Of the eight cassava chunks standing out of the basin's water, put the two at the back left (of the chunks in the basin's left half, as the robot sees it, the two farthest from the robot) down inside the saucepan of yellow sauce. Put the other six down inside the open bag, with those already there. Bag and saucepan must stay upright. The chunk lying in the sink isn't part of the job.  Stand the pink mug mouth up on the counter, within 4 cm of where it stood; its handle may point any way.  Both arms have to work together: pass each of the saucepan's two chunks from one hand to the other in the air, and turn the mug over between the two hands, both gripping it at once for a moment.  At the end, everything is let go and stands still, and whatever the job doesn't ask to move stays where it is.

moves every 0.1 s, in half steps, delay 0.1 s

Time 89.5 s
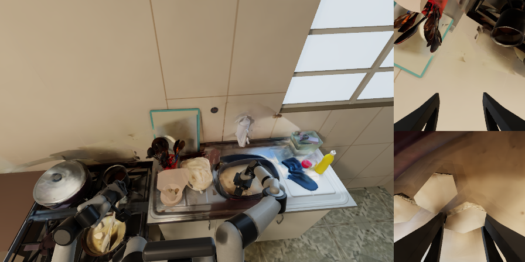C545 R564773393499600499411500545039e571672326 L416677346497563578417542463046e390707252

R480416497500492500490
R463402489500484498490
R433410481498476498490
R423420481498474498490
R417426480500472500490
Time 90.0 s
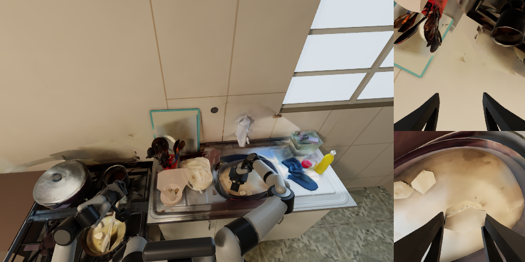C545 R553754392497600501406497535039e573661322 L416677346497563578417542463046e390707252

R417426480500472500490
R419426478500474500490
R417428480498472498490
R411428480498470500490
R409428480500470500490
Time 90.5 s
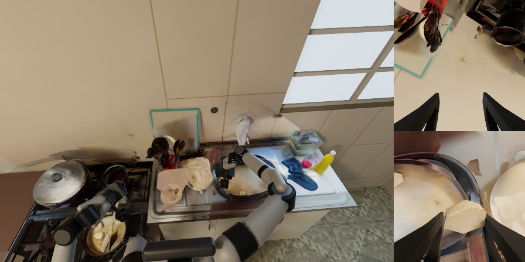C545 R528734387493600499401493511039e569651321 L416677346497563578417542463046e390707252

R413428480500472500490
R413424484502470498490
R411424484502470498490
R409424482502470500490e467482518
R407430482500472500490e460486521
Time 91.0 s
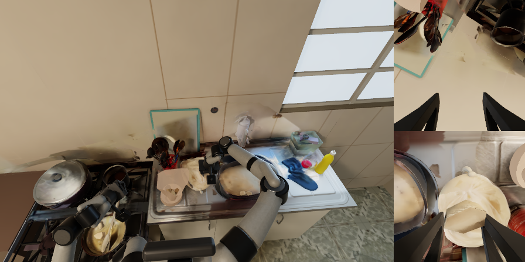C545 R508718383490600498401490490038e562646324 L416677346497563578417542463046e390707252

R409436480500474500490
R417458482500482496490
R429472489502490496490
R432482491502496496490
R458488495
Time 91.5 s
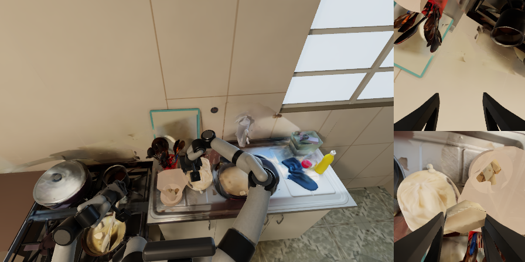C545 R486707379488599496404488475038e553643328 L416677346497563578417542463046e390707252

R458504495
R450520497
R438530492
R452550493
R472568498
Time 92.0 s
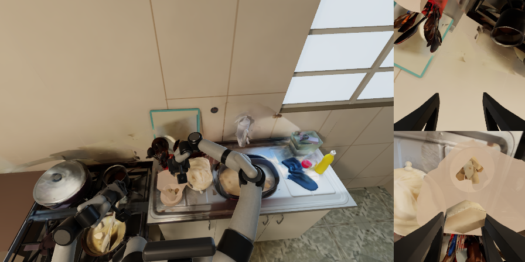C545 R472709377489599498404489475038e546644332 L416677346497563578417542463046e390707252

R478576499
R486554495e497536518
R482552493e497538518
R486556499
R486558499
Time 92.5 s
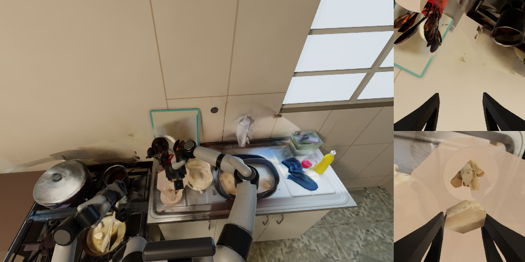C545 R468723378490600498404490475038e543652337 L416677346497563578417542463046e390707252

R484548497
R492532499
R496526500
R496524502
R496528500
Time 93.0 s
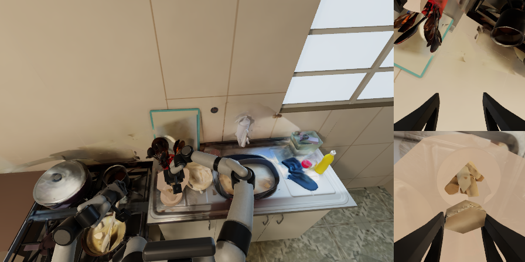C545 R465731378490599498404490474038e542657339 L416677346497563578417542463046e390707252

R496524500
R496520500
R496518500
R498520500
R498520500
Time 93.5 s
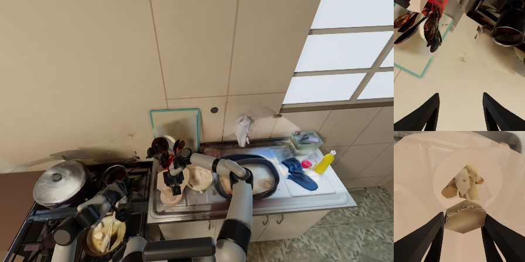C545 R464736378490599497404490474038e541659340 L416677346497563578417542463046e390707252

R498516500
R500510500
R500506502
R502504502
R500504500
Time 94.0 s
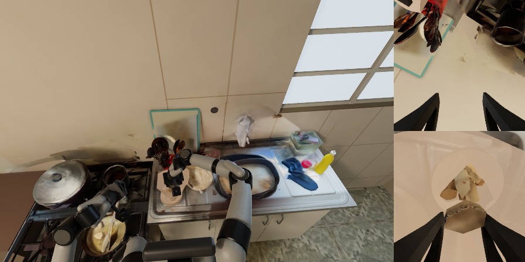C545 R464737378490599497404490475038e540661340 L416677346497563578417542463046e390707252

R500504500
R500504500
hold
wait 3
R500504500500498502490
R498510500
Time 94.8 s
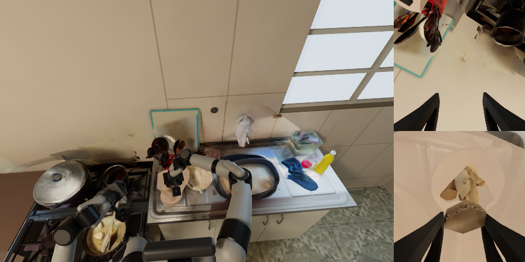C545 R464738378490599497404490474038e540661341 L416677346497563578417542463046e390707252

R498512498
R496512498
R496512496
R496512498
R496512498
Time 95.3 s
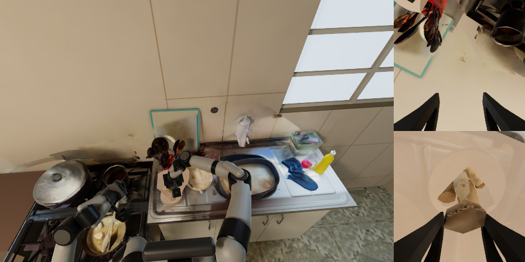C545 R463741377490599497404489474038e540663341 L416677346497563578417542463046e390707252

R496512500
R496512498
R498514500
R496512498498500502490
R496512500
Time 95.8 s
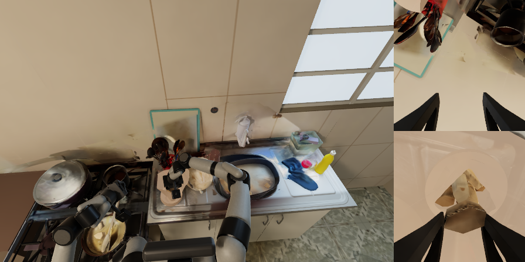C545 R462744377489599497404489474038e539665342 L416677346497563578417542463046e390707252

R496512500
R496510498
R496506498
R500502498
hold
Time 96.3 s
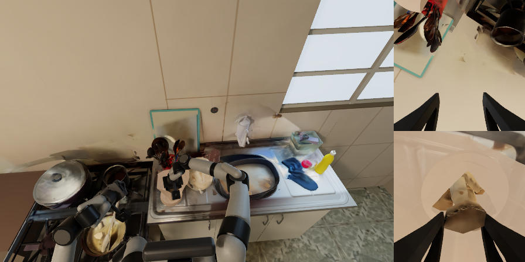C545 R462747377489599496404488474038e539666342 L416677346497563578417542463046e390707252

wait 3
R500498500500498500514
R498498500500498500510
R500498500500500500509
hold
hold
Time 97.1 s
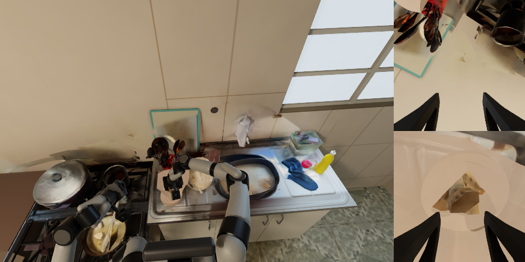C545 R462747377489599496404488474046e538666342 L416677346497563578417542463046e390707252

hold
hold
R506472500
R512442501
R526406502
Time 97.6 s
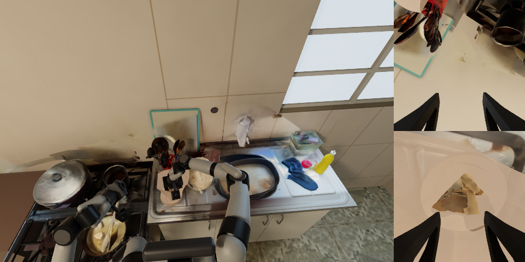C545 R462745376488599495404487474046e539665341 L416677346497563578417542463046e390707252

R536384506504500494500
R541376509504500494500
R542378507504500494500
R564394508502508494500
R584410510503516492500
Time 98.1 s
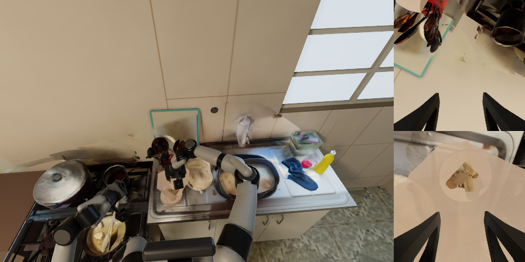C545 R469717376487599495404486475046e545650335 L416677346497563578417542463046e390707252

R593452514503524492500
R591486514503526492500
R586510510499528492500
R556506506498520496500
R552506508498520496500e533502480
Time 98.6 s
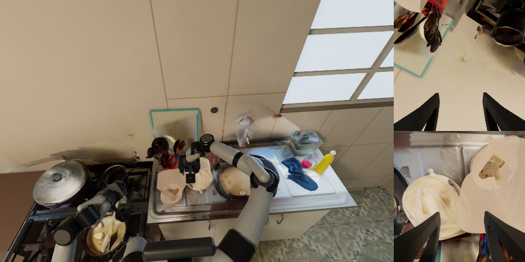C545 R490710380491600498401491495046e556642325 L416677346497563578417542463046e390707252

R558516504498524496500e536504478
R572522507496528496500
R580534507494530494500
R572542505492530493500
R560542502492528493500
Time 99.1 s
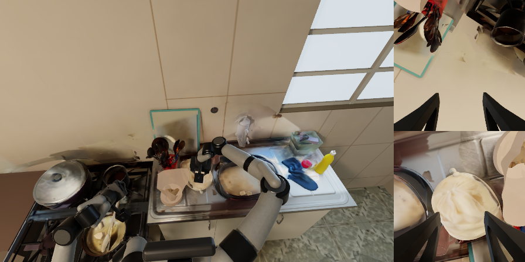C545 R502713381493600498401493514046e563642321 L416677346497563578417542463046e390707252

R558544502492528495500
R558544502492528495500
R556544502492528495500
R556544504492528497500
R560546506492530497500
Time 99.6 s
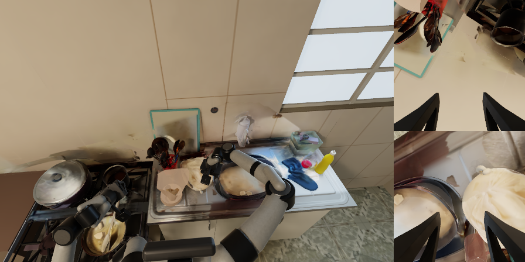C545 R517725382497600494408500538046e567645318 L416677346497563578417542463046e390707252

R560546504492530497500
R558546502490528497500
R558546504492530497500
R560546504492530497500
R560548500490530499500
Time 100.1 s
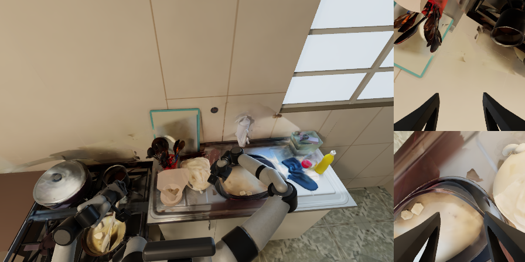C545 R530734384498599489418505557046e569648318 L416677346497563578417542463046e390707252

R560546502490530499500
R558546502490528499500
R558548502490528499500
R558550502490530499500
R556546502492530499500
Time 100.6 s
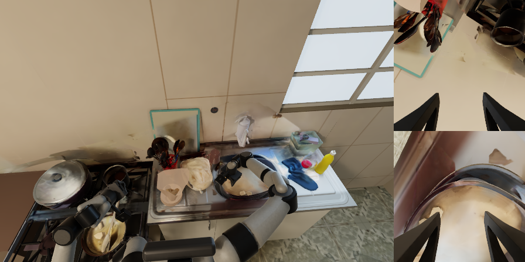C545 R544745385495598482433511574046e572653319 L416677346497563578417542463046e390707252

R556544504492530501500
R556542506492528501500
R554542504492526499500
R530528498494516500500
R520520499494514502500e508522503
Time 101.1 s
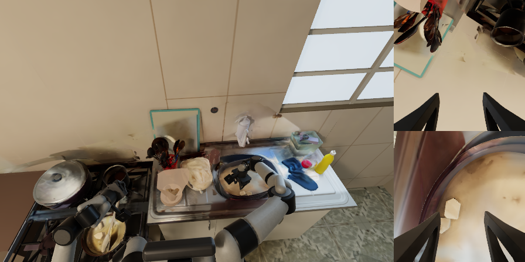C545 R559756385491597478452516586046e573660321 L416677346497563578417542463046e390707252

R520518503494514502500e508522503
R530524494492514497500
R537526484490512495500
R525516490492508497500
R519512491492508497500
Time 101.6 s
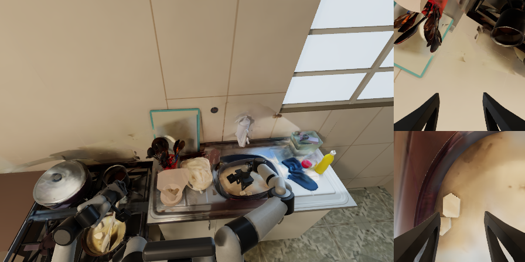C545 R563760387488597478461516591046e574664322 L416677346497563578417542463046e390707252

R515508493494506500500
R513510493494506500500
R513510493492506499500
R510510495492506499500
R504506494494502500500
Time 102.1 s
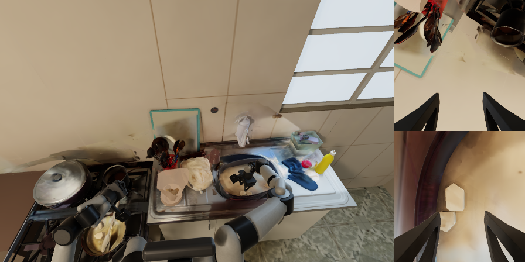C545 R567762387487596477466517592046e574666322 L416677346497563578417542463046e390707252

R499502492
R499500492
R499500492
R499500492
R499500492
R498500494
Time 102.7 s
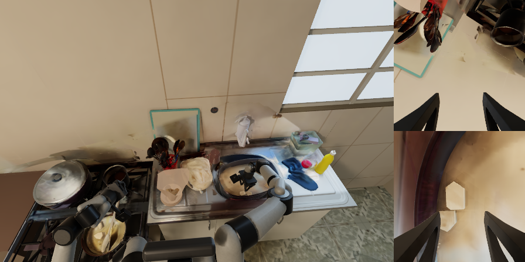C545 R567762387487596476466519592046e574666323 L416677346497563578417542463046e390707252

hold
hold
hold
R497516492498500500491
R493530485498498500491
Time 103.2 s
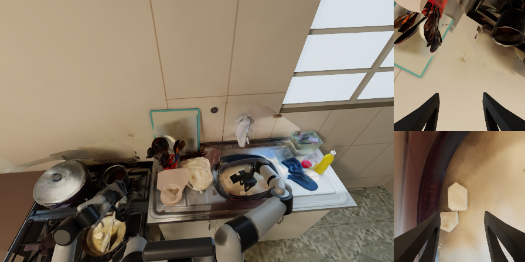C545 R567763386487596475466520592045e574667323 L416677346497563578417542463046e390707252

R493536483500498500494
R497524490
R500520500
R502518504
R500520502
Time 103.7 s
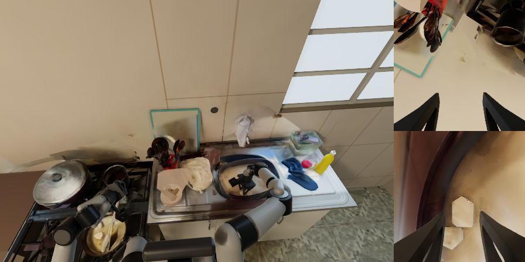C545 R565768383487595472465522591037e574669323 L416677346497563578417542463046e390707252

R500520500
R502520502
R502520502
R502520502
R504514504
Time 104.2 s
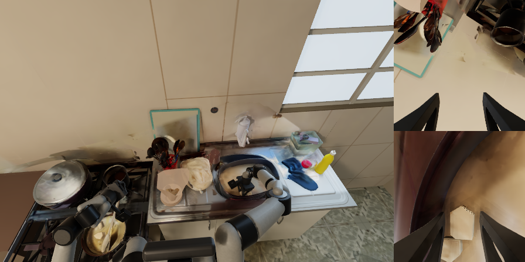C545 R564771382486595472464522591037e574670323 L416677346497563578417542463046e390707252

R506508506
R508504507
R508504507
R508504507
R508502505
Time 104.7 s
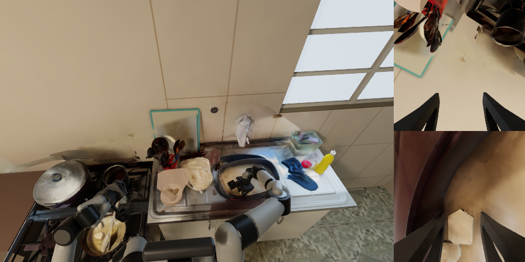C545 R564772382487595473465521591037e573671324 L416677346497563578417542463046e390707252

R504502502
hold
hold
hold
R500500500500500502464
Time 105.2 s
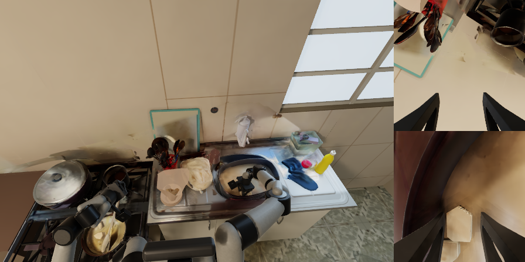C545 R565773383487596474465520592037e573671324 L416677346497563578417542463046e390707252

R500500500500500502464
R500500500500500500478
R498500500500500500479
R498498502500500500479
R500498502500500500479
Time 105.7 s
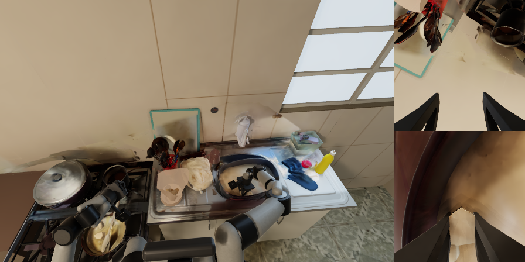C545 R565773382487596474465520592022e574670323 L416677346497563578417542463046e390707252

R498470500
R498444500
R480416501504488502490
R466404500506476502490
R446418496508466507490
R440436494510464507490
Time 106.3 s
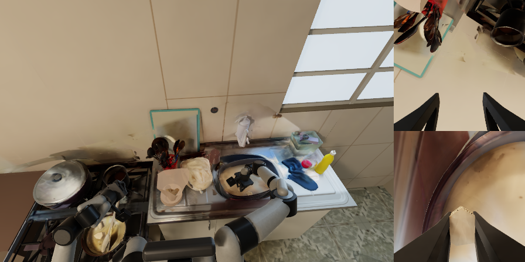C545 R557757383486597478452513587022e575661319 L416677346497563578417542463046e390707252

R441446490510462505490
R442446492512462505490
R440442500514464505490
R438442502514464507490
R438444500514464507490
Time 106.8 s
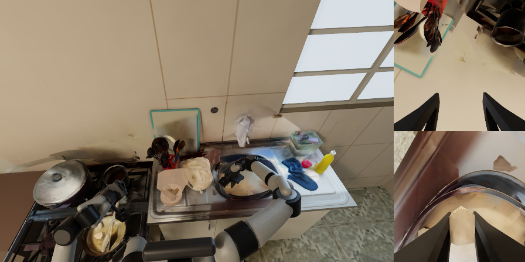C545 R543746381488598482429504570022e575655317 L416677346497563578417542463046e390707252

R436446500514464507490
R432442501516462507490
R432440503516462507490
R428440503516462507490
R430442503514462507490
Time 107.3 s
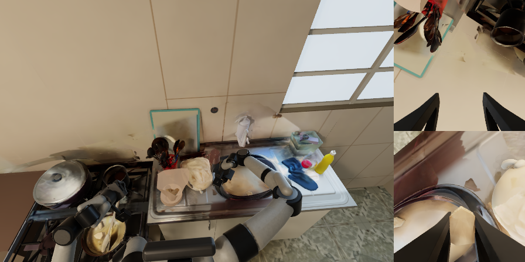C545 R528733381487599488411494545022e573650316 L416677346497563578417542463046e390707252

R428442501513460509490e491496511
R428444499514460507490e491496511
R432448495512462507490
R436456492510462507490
R434450496509462509490
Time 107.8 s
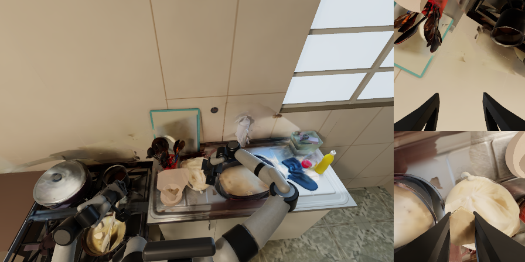C545 R510719381482598494402483509022e569649320 L416677346497563578417542463046e390707252

R430444499509462511490
R432452497507468509490
R432458495505474508490
R436464494504476506490
R434472494502484504490
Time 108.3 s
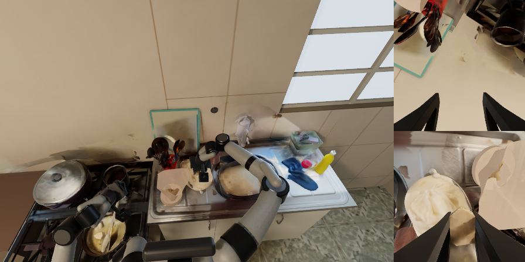C545 R495709380476597494404475484022e564649325 L416677346497563578417542463046e390707252

R428480491502492500490
R427484489502496498490
R454490493
R460512493
R454530495
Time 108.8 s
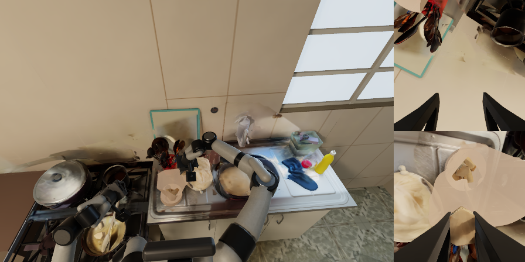C545 R479705378472596493407471479022e556649330 L416677346497563578417542463046e390707252

R441540490
R449556487
R464570492
R474576494
R482550495
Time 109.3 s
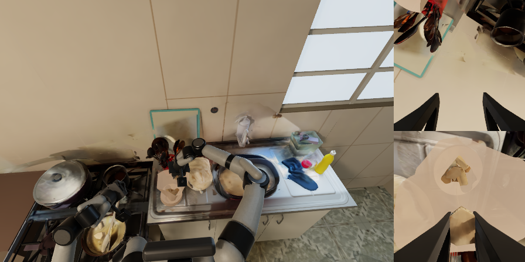C545 R469719378475597495406474479022e552655335 L416677346497563578417542463046e390707252

R480546493e493536516
R480550497
R476554494
R480546495
R486526497
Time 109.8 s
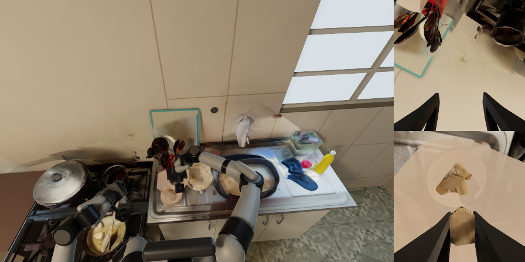C545 R464730377474596494406474478022e550663338 L416677346497563578417542463046e390707252

R492522499
R492522501
R492524501
R492522499
R492516501
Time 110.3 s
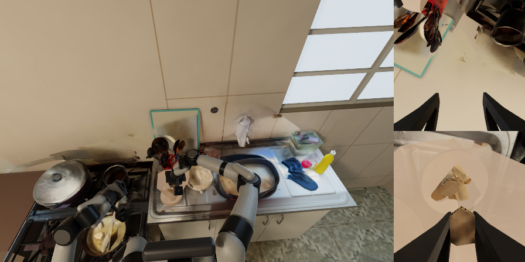C545 R463735377474597494406474478022e548666340 L416677346497563578417542463046e390707252

R494516500
R494516500
R494518500
R496512502
R498506500
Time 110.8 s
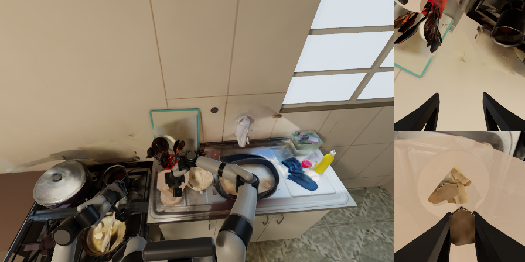C545 R462738377474596494406474478022e548668340 L416677346497563578417542463046e390707252

hold
hold
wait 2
R498506502
R496510500
R494514500
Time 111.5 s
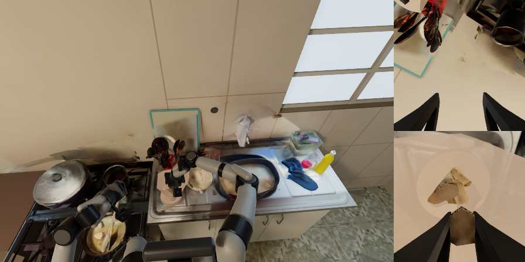C545 R462739377474596494406474478022e547668340 L416677346497563578417542463046e390707252

R494516500498500498490
R494512500
R496512498
R498514500
R498516502
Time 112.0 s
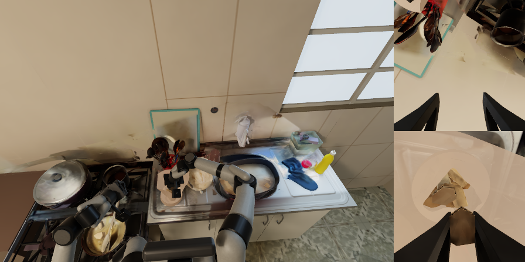C545 R460742377475597494406474478022e546670341 L416677346497563578417542463046e390707252

R496514500
R496514500
R496512500
R496514500
R494514500
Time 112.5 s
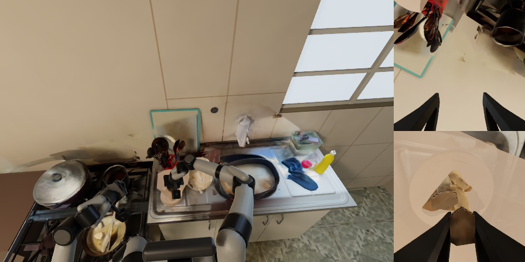C545 R460745377475597494406475478022e545672342 L416677346497563578417542463046e390707252

R494514500
R496508500
hold
hold
hold
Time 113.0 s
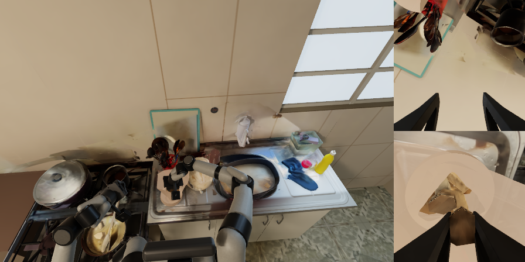C545 R459747377475597494406474478022e544673342 L416677346497563578417542463046e390707252

R500500500500500498514
R500500500500500498510
R500500500500500498509
hold
hold
hold
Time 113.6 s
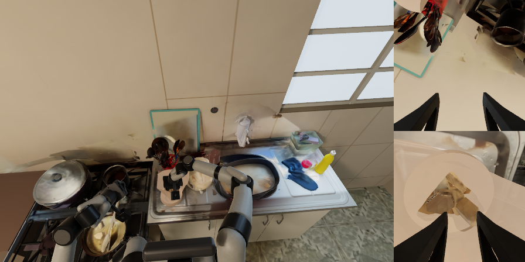C545 R459747377475597494406475478031e544672342 L416677346497563578417542463046e390707252

R510474501
R520446501502500500500
R532410502
R542390507
R542378507
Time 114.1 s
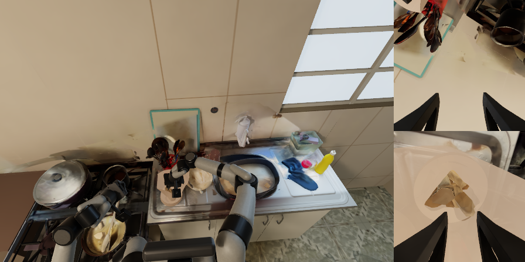C545 R462736376474596493406474479031e547667340 L416677346497563578417542463046e390707252

R542378507
R556390506502504496500
R570400507504510496500
R570442509504512494500
R556476508502512494500
